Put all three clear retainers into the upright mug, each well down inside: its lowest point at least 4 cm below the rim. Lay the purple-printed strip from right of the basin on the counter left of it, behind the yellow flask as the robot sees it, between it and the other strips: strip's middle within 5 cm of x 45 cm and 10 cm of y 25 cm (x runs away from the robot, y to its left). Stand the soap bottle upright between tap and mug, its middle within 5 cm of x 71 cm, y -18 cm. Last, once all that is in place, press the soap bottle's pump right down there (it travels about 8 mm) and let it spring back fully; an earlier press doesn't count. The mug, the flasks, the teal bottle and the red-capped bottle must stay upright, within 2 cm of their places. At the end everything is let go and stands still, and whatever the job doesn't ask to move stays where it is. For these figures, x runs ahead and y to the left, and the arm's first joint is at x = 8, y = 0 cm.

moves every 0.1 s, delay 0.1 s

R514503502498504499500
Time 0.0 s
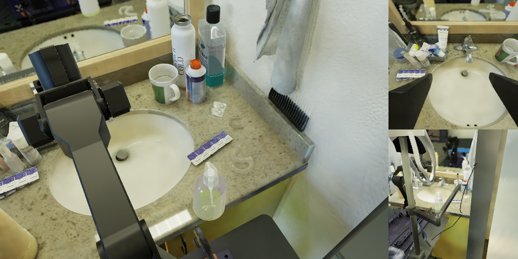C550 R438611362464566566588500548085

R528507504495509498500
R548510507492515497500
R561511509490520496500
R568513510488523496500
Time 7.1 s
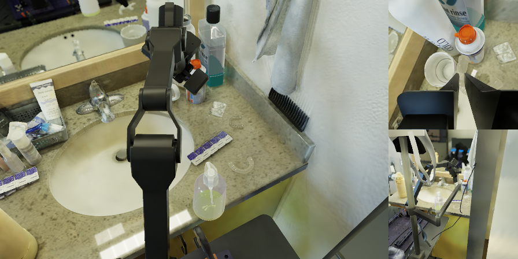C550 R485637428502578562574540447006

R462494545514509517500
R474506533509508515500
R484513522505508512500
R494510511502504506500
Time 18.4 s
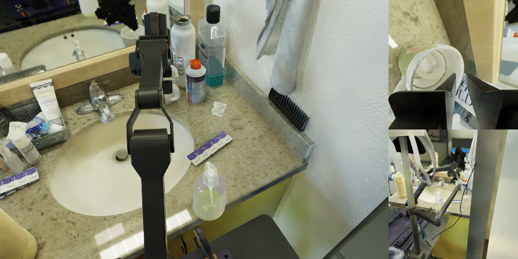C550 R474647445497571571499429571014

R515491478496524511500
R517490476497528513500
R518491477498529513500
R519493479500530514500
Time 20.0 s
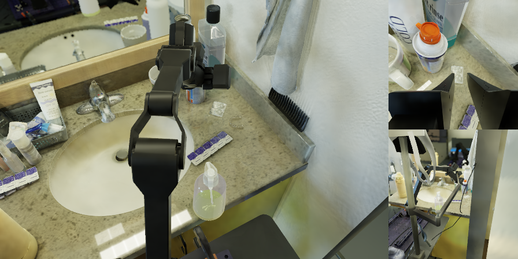C550 R510647419537574556591482463018

R533533488505528517505
R534540490502528514505
R534542493500529512500
R526534497498523507500
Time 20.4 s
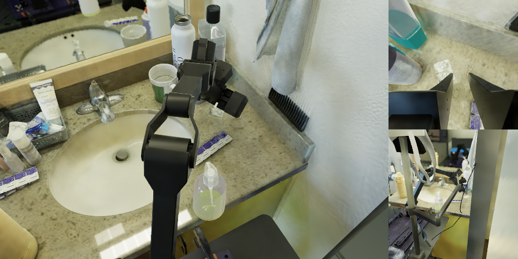C550 R522659415542579545575499433022

R519525499498517504500
R509512501499508501500
R503504500
hold
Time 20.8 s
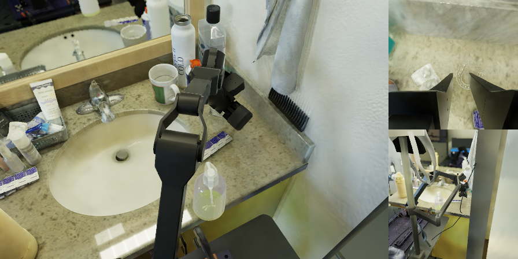C550 R529669414546582534559500419022

R500498501
hold
R500498501
hold
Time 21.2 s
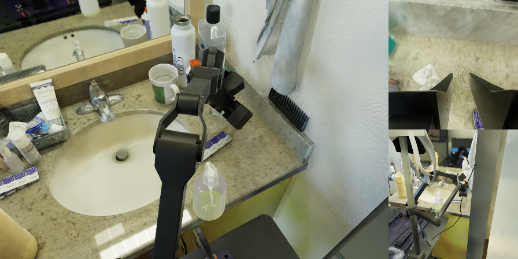C550 R528668415546582534560500420022

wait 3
R502508501500501500505
R502516503500503500505
R503520502499503501500
R502517502
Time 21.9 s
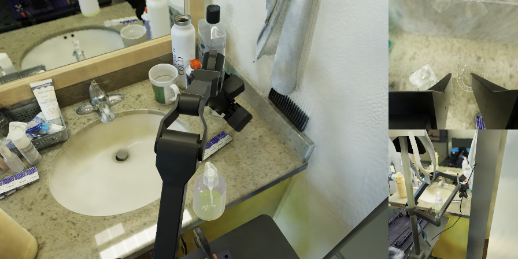C550 R529673415547582533557500418026

R502513503
R502512503
R501508501500500500494
R500503500500500500494
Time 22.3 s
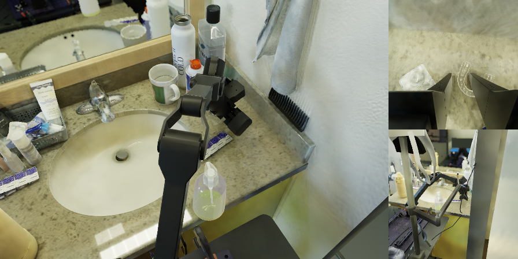C550 R530677416547582533557500418026

R500502499499500500488
R500502500500500500491
R500502500500500500490
R499502499499500500495
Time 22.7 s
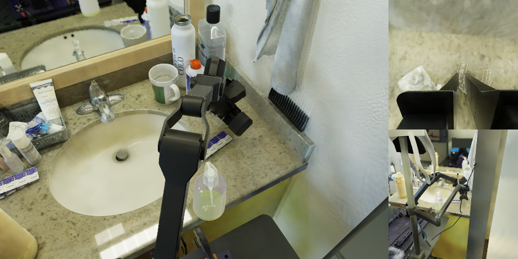C550 R531677416547582533557500418006

R499491498499500500495
R497481498500500500495
R495476497501500500504
R492475496
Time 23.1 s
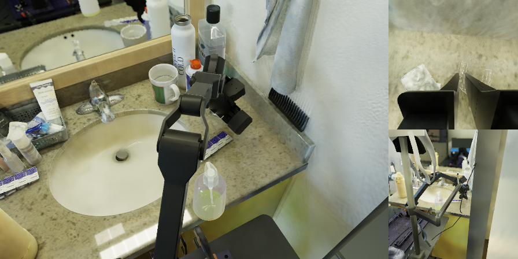C550 R530673415547582532557499418005

R495486496
R499496498
hold
hold
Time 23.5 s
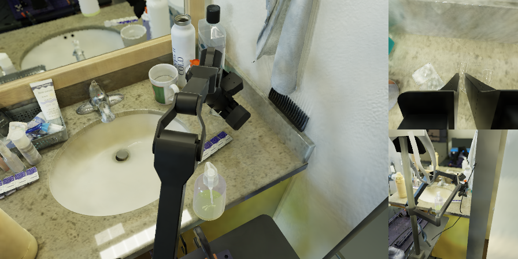C550 R528668414547582533557500418005

hold
hold
R494490500505502502500
R487479500510504505500
R476465506516507509500
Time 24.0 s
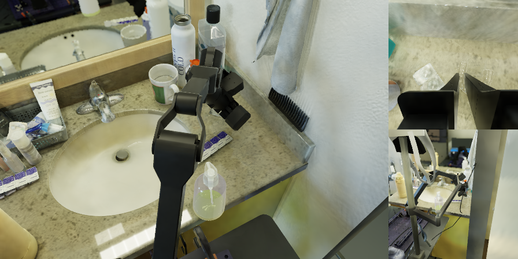C550 R526665414546581536555506417005

R469455510519508511500
R463451516519508512500
R461451519517508512500
R458454523516508514500
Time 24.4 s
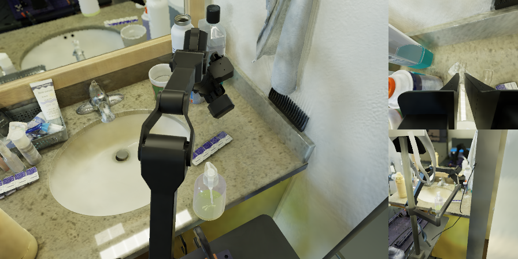C550 R512647420539577551542534416005

R455458525516507515500
R453466528517507517500
R450476529518507519500
R449490532518506523500
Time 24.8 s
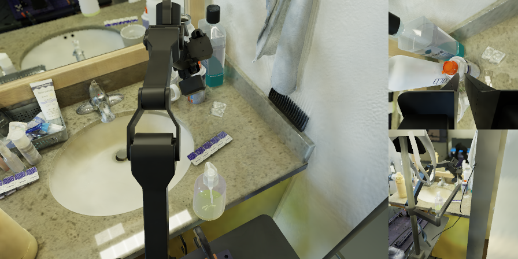C550 R496634430530572563525557422005

R450501534517506525500
R458513532512505523500
R465518529509505520500
R480521518503503512500
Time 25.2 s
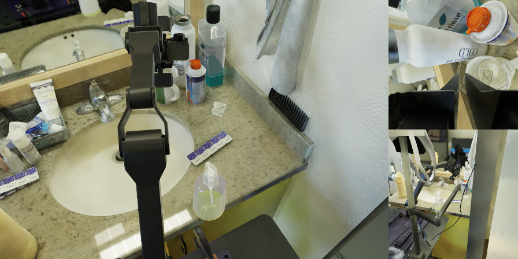C550 R478636443515565574498575434005

R492522508499501506500
R499524502496500502500
R500526501495500501500
R499526501495500501500
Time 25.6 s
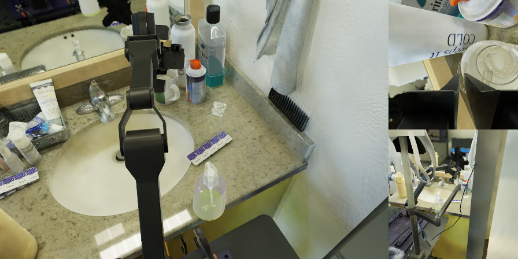C550 R474646446511567573490574433005

R500523501496500501500
R501512501498501501514
R500504500499500500511
R500498500500500500508
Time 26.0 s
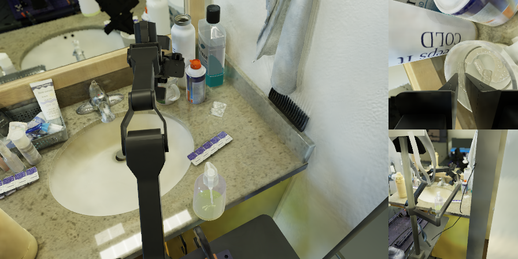C550 R474654446511571569489570430014

hold
hold
hold
hold
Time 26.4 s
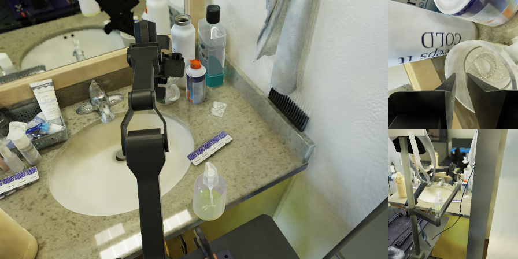C550 R474654446511571569489570429014

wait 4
R501490498501500500500
R501479497
R506477491500498497500
R510480485498496493500
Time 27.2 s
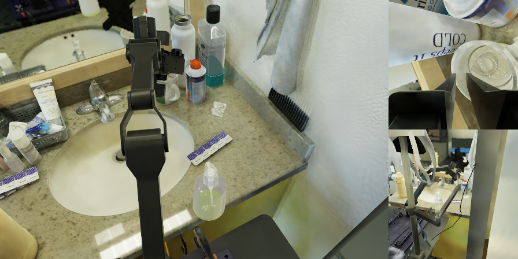C550 R474648445511571570489571430014

R521490472490491488511
R530493463484487484511
R538504457479484483514
R540514456477483483507
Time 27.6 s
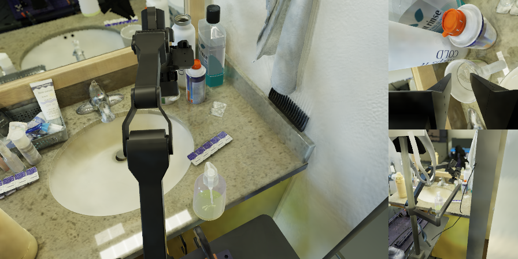C550 R483643433514578561511560420027

R541526457477483486515
R542532458477483488509
R543535458478482491514
R544534457479482493507
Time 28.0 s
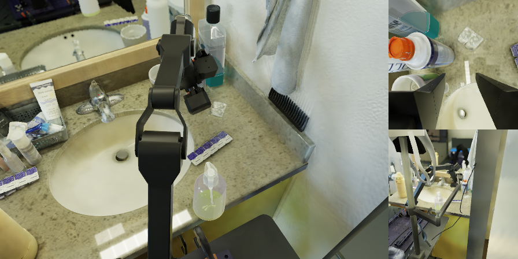C550 R500653416517591537540528413045

R543531458481483496512
R541529459481484498507
R531522469486487499509
R522517477490491500500
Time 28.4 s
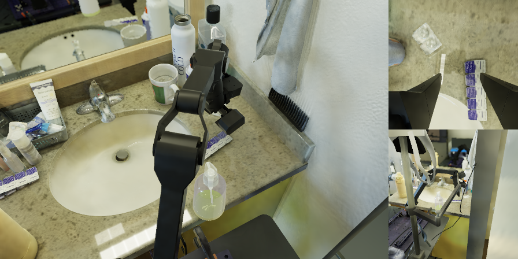C550 R517664399515598517560505420058

R510509489495496500500
R503503497
hold
hold
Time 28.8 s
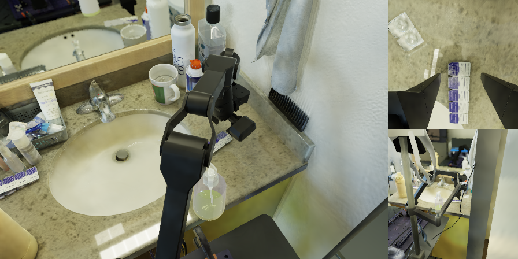C550 R520667395514598511565500424060

hold
hold
R500510500
R501517501500502501500
R501521501
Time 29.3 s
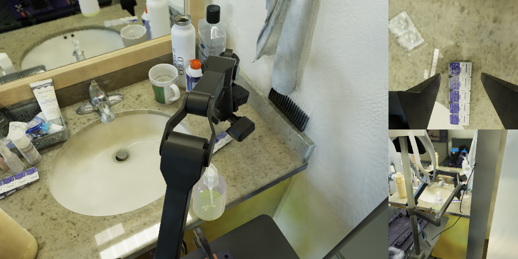C550 R521670395514598511565500424060

R501519501
R501516501
R500514501
R500507500500500500494
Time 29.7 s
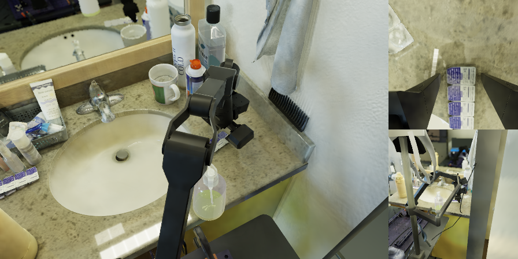C550 R521676396513599510563500422060

R500503500500500500494
R500500500500500500489
R500500500500500500489
R500500500500500500489
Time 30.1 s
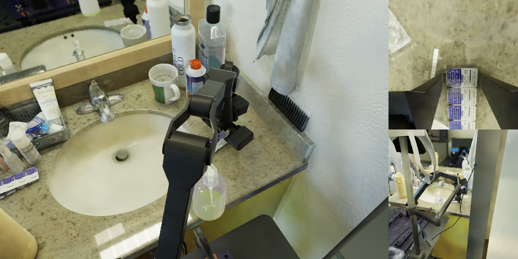C550 R521678396513599511563500422048

R500499500500500500489
R500489500500500500494
R500480499500500500494
R500476500501500500489
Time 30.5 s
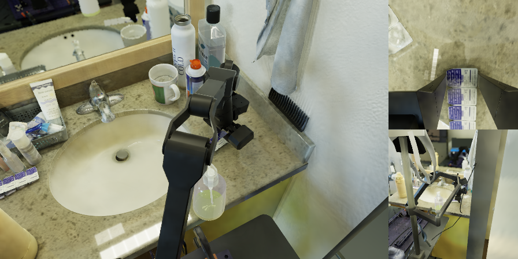C550 R521675395513599510563500422042

R500478500501500500494
R500487500500500500494
R500495500500500500494
R500499500500500500505
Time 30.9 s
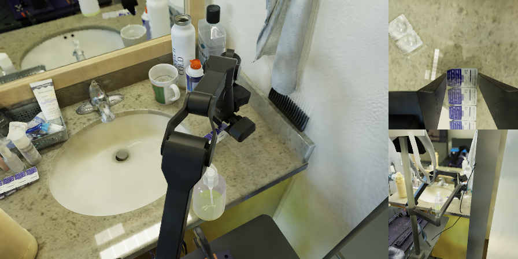C550 R521668396513599511563500422041

hold
hold
R488501495500501500490
R476501491500502501490
R457502485500503501490
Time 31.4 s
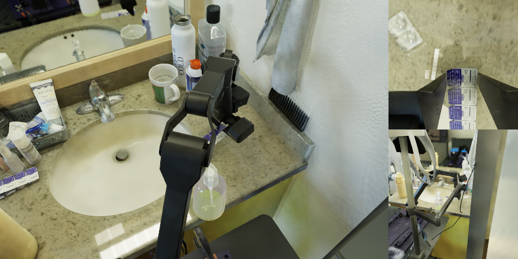C550 R518668394513599511563500422041

R446502482500503501490
R439503479
R439503477500501500490
R439504475
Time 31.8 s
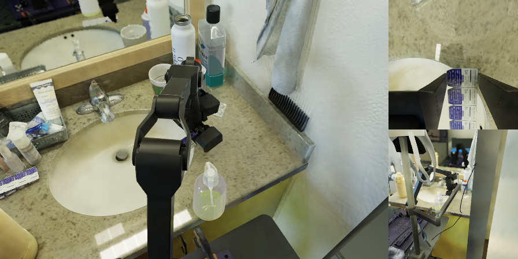C550 R496669387513599510561501420040

R439505475
R439505475502499501490
R439505475502498501490
R439505476502499502490
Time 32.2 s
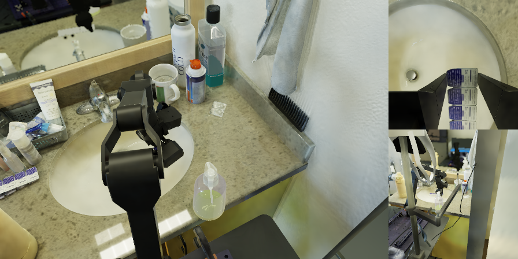C550 R472670377513598512561502421040

R438504477501499502490
R437501479500499503490
R436499480499500503490
R437497479499501503490
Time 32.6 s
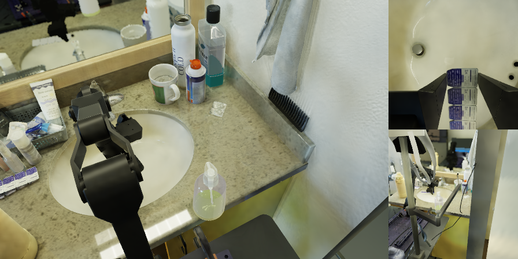C550 R447671369510599513562504422040

R437495478498500502490
R439494475497499500490
R440494472497498499490
R445494468499496498490
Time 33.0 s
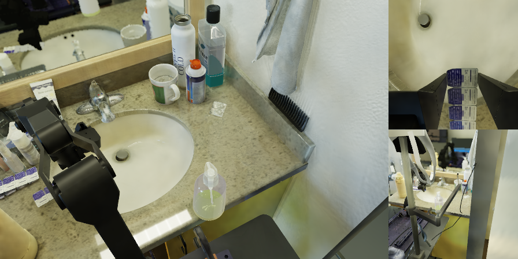C550 R422670359509599511562503422040

R449495466500495497490
R463500471500495497490
R473503478500496497490
R488512490
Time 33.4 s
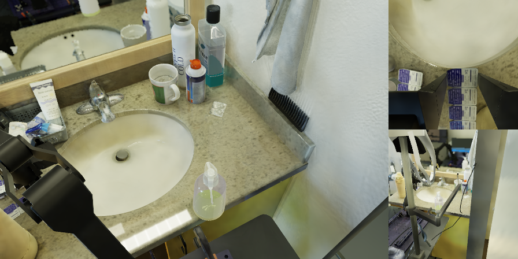C550 R404669347512599511567500426040

R496519497
R500521500
R500518500
R500509500500499500518
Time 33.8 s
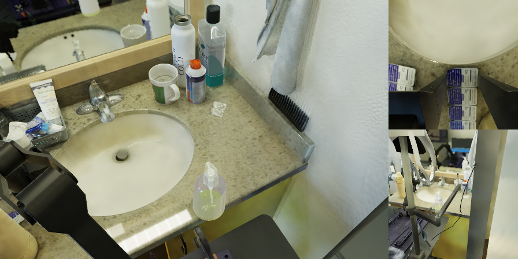C550 R402676345513599511568499427040

R500503500501500500518
R500500500501500500514
hold
hold
